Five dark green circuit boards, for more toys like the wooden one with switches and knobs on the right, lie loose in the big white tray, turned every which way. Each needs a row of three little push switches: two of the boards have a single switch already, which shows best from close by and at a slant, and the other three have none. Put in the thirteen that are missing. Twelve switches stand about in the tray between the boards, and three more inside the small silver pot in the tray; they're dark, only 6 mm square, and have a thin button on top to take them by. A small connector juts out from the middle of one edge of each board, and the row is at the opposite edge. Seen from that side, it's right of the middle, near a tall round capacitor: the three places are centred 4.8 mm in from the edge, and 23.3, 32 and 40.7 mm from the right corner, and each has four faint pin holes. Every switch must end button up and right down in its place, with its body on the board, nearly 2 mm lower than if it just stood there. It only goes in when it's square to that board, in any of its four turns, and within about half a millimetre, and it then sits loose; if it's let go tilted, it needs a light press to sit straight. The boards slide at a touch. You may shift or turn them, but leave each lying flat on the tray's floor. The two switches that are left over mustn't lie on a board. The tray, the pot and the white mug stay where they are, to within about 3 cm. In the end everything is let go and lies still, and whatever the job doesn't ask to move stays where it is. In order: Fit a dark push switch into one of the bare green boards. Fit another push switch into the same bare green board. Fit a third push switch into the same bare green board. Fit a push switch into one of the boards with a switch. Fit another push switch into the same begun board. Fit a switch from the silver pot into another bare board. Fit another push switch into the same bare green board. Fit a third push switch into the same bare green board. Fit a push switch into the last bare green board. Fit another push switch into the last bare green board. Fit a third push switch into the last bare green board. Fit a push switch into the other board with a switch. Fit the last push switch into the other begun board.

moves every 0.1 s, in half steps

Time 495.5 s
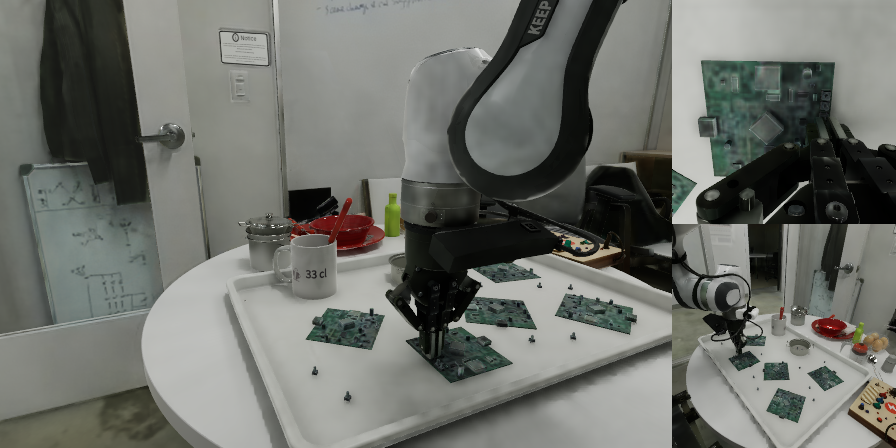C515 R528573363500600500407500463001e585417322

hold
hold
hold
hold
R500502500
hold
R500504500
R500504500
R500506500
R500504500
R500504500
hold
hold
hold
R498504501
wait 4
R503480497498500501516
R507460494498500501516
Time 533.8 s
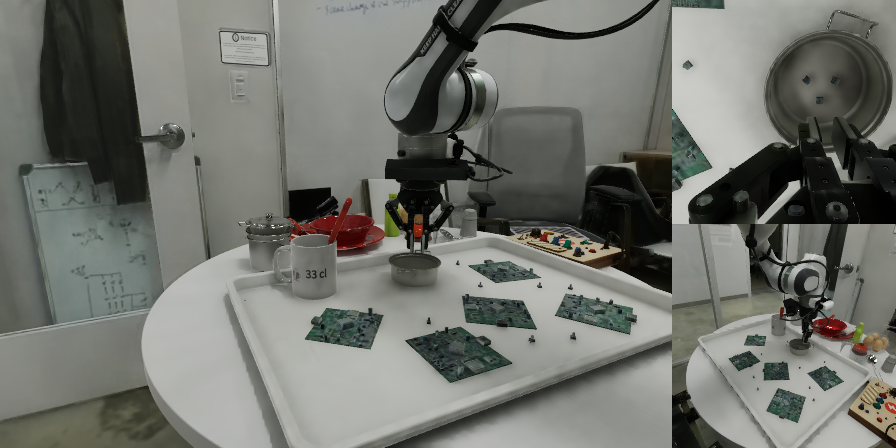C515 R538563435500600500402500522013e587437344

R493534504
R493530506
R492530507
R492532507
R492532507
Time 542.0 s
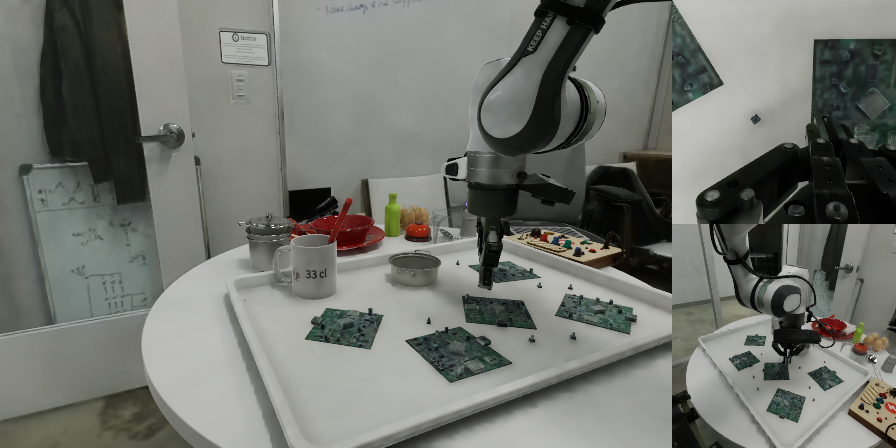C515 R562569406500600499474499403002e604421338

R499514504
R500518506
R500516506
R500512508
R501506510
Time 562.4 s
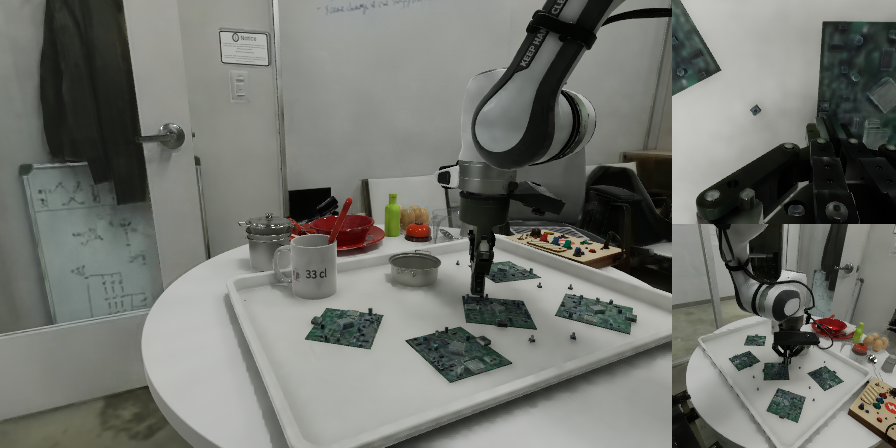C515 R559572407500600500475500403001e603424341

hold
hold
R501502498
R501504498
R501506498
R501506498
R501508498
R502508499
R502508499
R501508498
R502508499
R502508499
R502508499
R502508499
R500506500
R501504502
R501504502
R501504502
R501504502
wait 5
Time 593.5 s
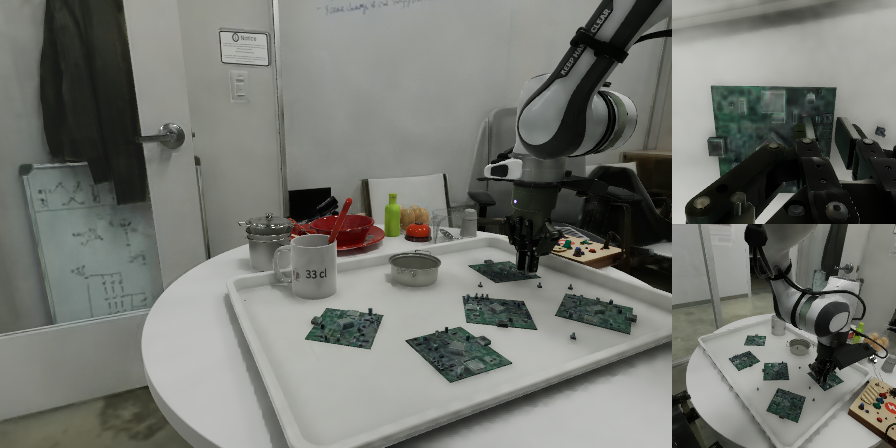C515 R590571430500600501522501402017e620428348

R503444470498508499500
R504460457496516499500
R499478435494530500500
R496488424494536500500
R493490427496534499500
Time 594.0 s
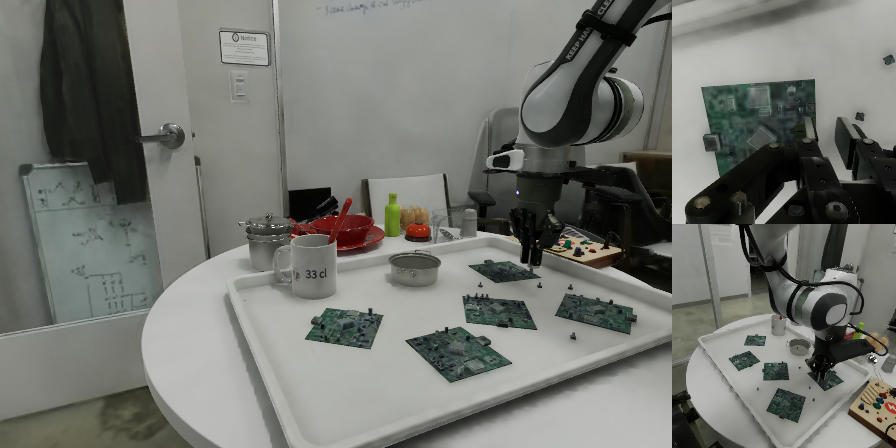C515 R590568425500600500512500401017e620424345

R492486438498528501500
R495484447500522500500
R499490461500516500500
R502496470500512500500
R502502479502508499500
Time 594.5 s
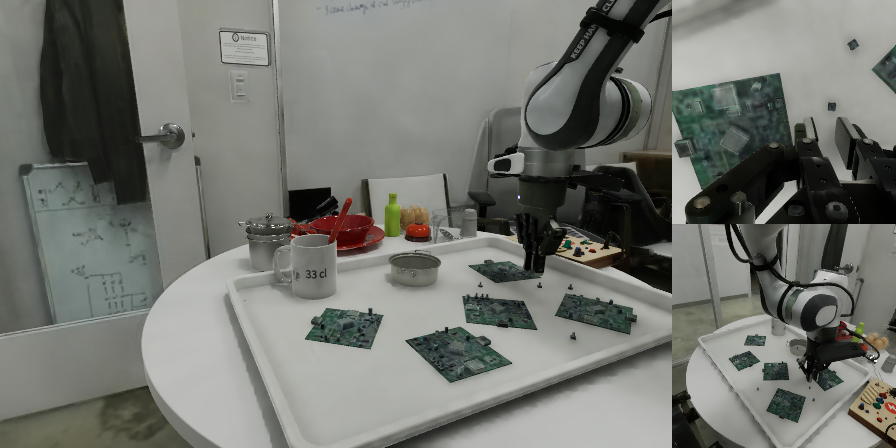C515 R589569420500600499504499400017e619423343

R501506481502508501500
R499508484501506502500
R499512484500506500500
R498512488
R497508490
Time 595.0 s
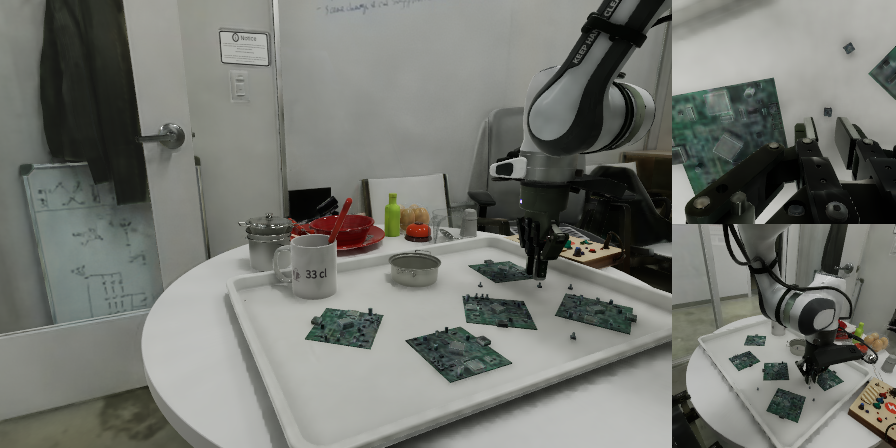C515 R589570419500600499503499400017e618423343

R497504490
R498502492
R498500492
R498500492
R495500491
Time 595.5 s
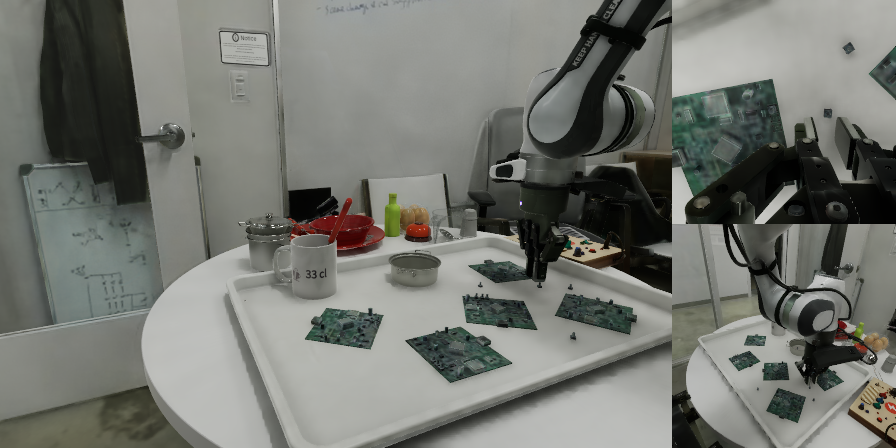C515 R589571419501600500502500400017e618423343

R497498490
R498498494
R501496496
R501494498
R502494499
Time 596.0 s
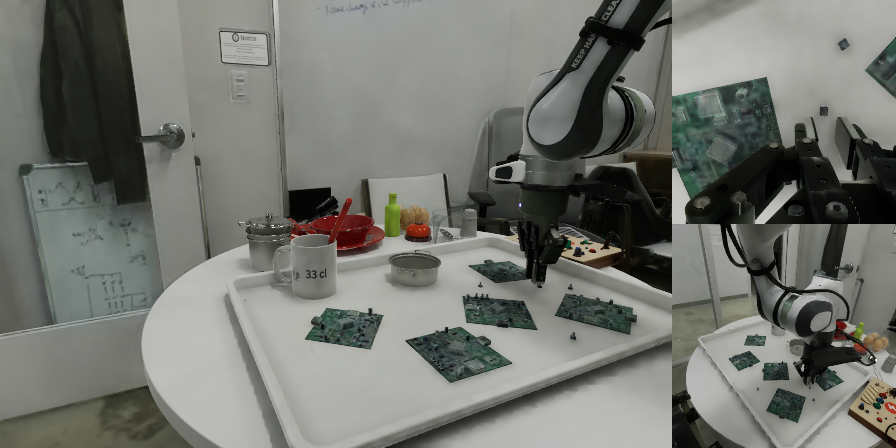C515 R588572418500600500500500400017e617423343

R502494499
R502494499
R501494498
R501496498
hold
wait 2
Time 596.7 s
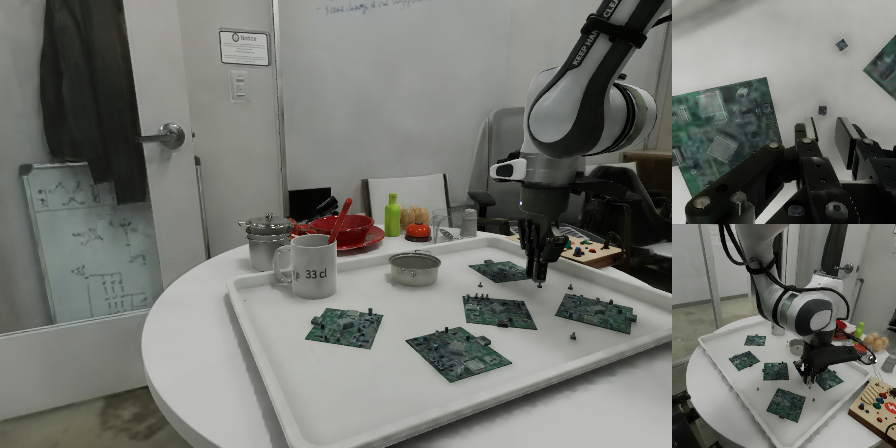C515 R589571418500600500500500400017e617423343

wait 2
R501506502
R501510504
R502514501
R503520497
R501520498
R499518498
R497516503
R497514505
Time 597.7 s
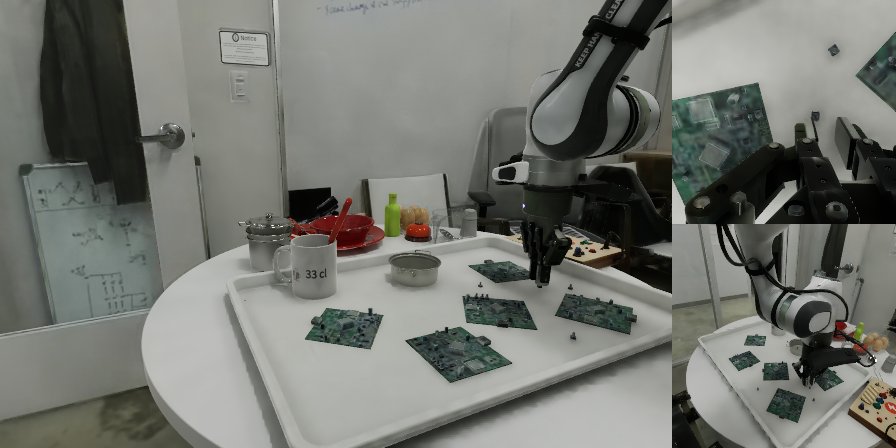C515 R589572416501600499500499400017e617423343

R496514507
R496512507
R498512507
R498512507
R498508507
R500504506
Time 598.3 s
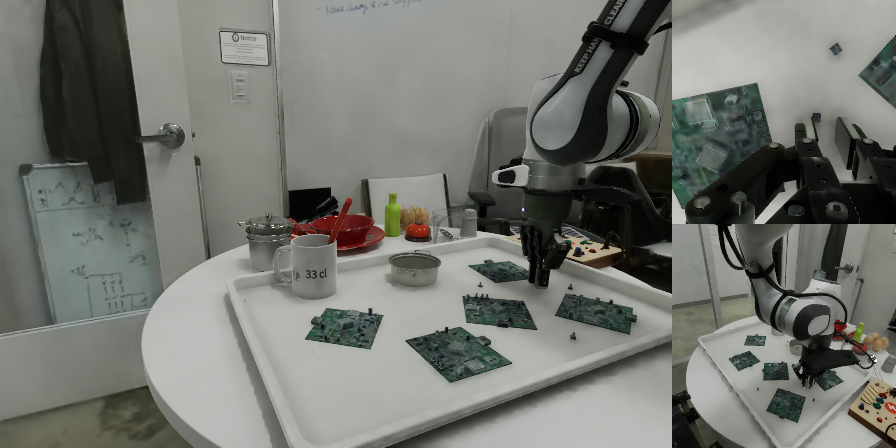C515 R589573416500600499500499400017e617424344

R500500506
R500498506
R501498504
hold
hold
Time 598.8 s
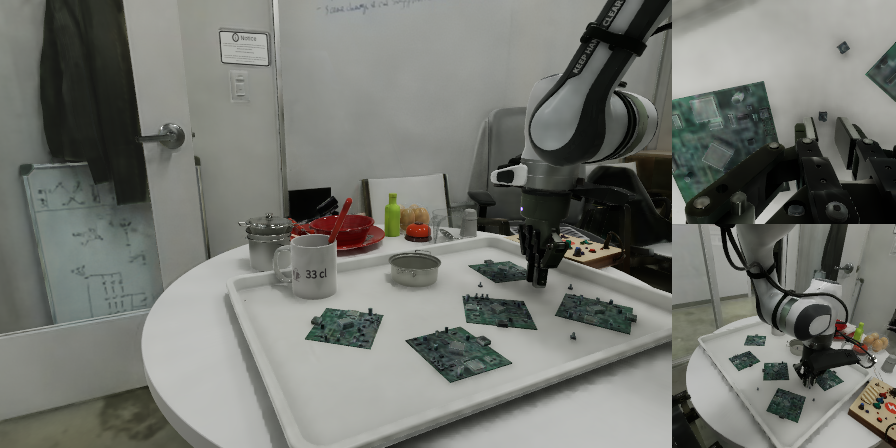C515 R589573418500600500501500400017e617424344

hold
R501500498500500500483
R501500498500500500483
R501500498500500500486
hold
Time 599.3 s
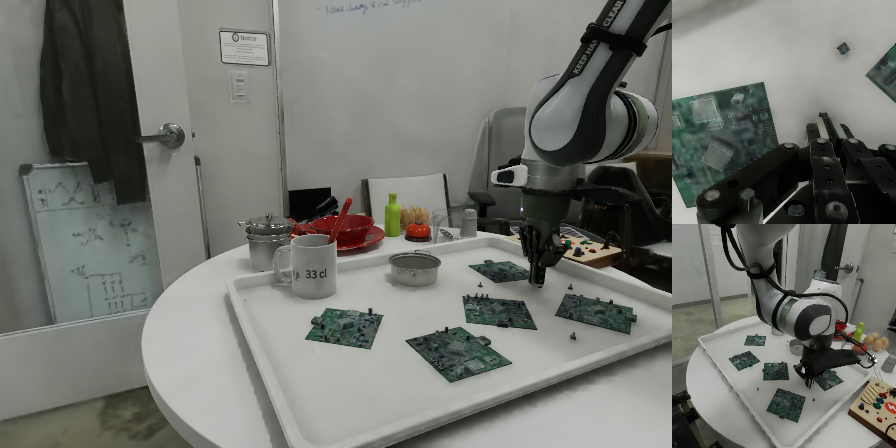C515 R589573417500600500501500400001e617424344

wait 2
R501478496
R502456493
R502442491
R502430487
R502442491496492501499
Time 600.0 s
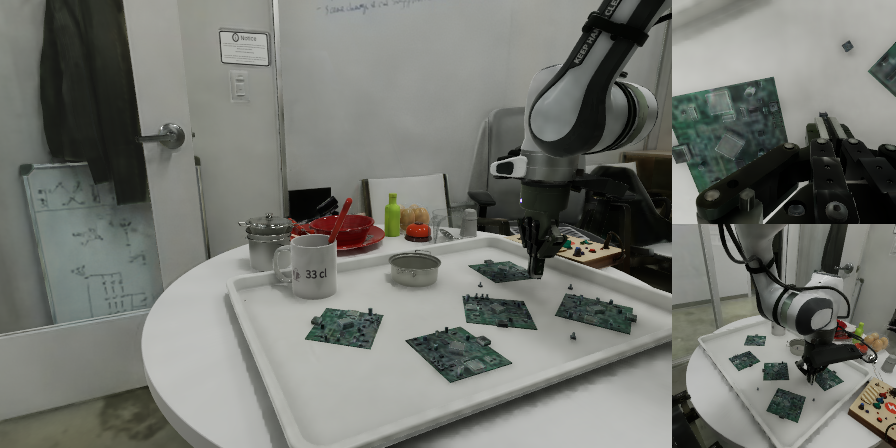C515 R589569419501600502501502400001e617422342

R501460496496486501499
R496480516496476501499
R495494531496470501499
R492500542496468501499
R490506545494474502499
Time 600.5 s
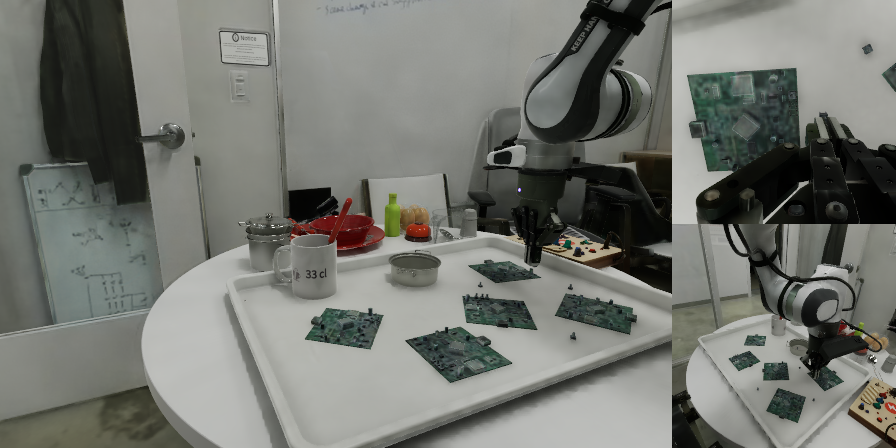C515 R588565423501600502516502401001e618422342

R491510540494482502499
R492516529494488502499
R494520516496494501499
R496522507
R497522503
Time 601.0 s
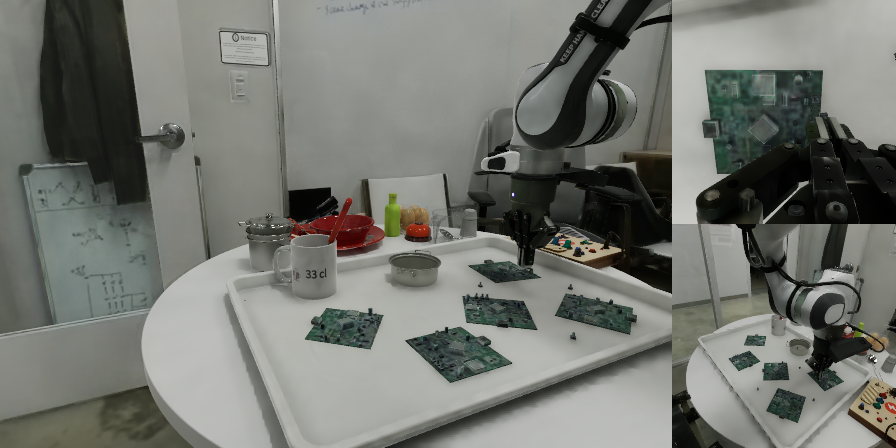C515 R588569427501600501521501402001e618425345

R497520503
R497518505
R496514507
R497508509
R497504509
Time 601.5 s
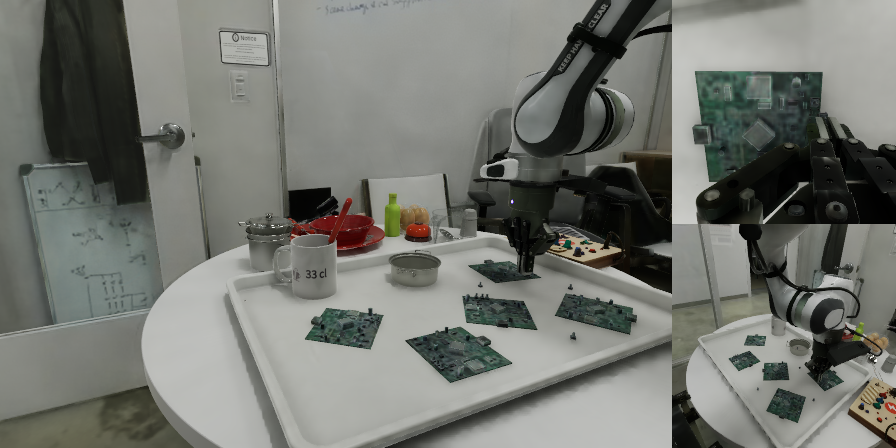C515 R588572426501600499522499402001e618427347

R498500509
R498500507
R498500507
R499500504
hold
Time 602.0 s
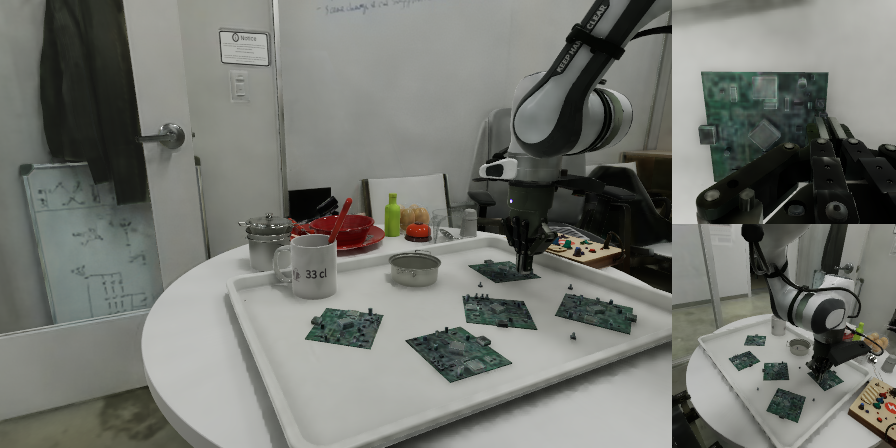C515 R587571427501600500521500402001e618428347

hold
hold
hold
hold
hold
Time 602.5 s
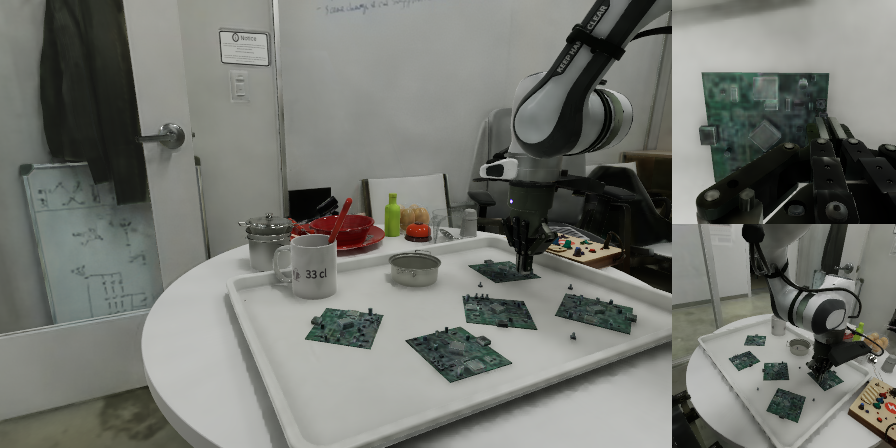C515 R588572428500600500522500402001e619428347

hold
R500502500
R500504500
R500506500
R501506502
R501506502
R501506504
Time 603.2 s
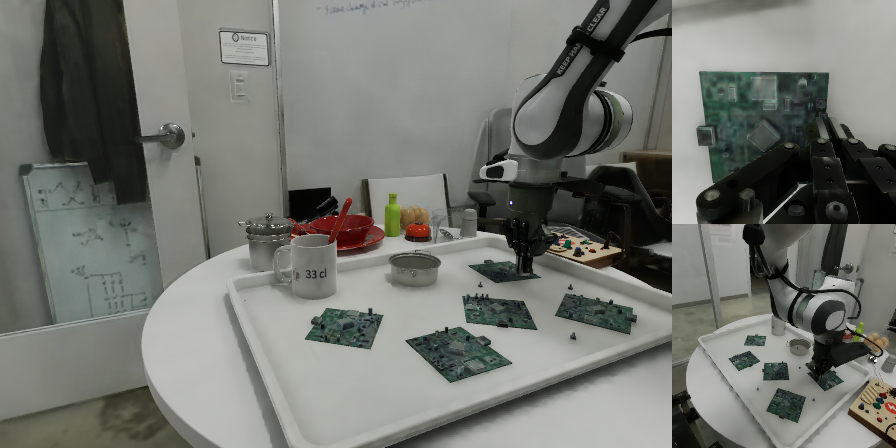C515 R587572427500600500522500402001e619428348

R501504504
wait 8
R500502500
R500502500
R500504500
R500504500
R500504500
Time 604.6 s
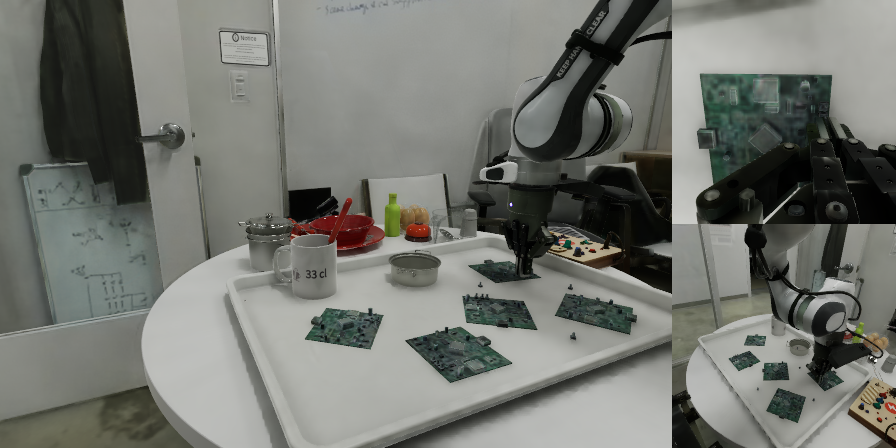C515 R588573428500600500522500402001e619429348

hold
hold
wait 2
R501480496500500500516
R501460489500500500516
R502444487500500500514
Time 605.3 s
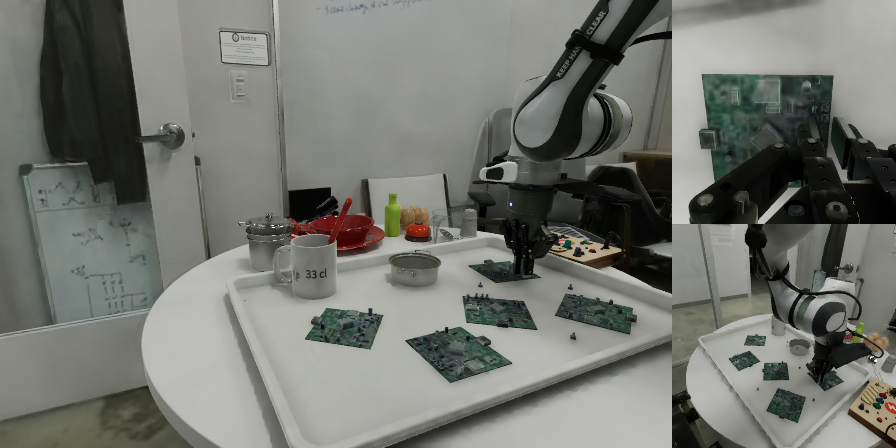C515 R588572428500600501522501402015e619429348

R503432482500500500505
R490440474498496499500
R478452463496492499500
R452466452494484500500
R431476445494480500500
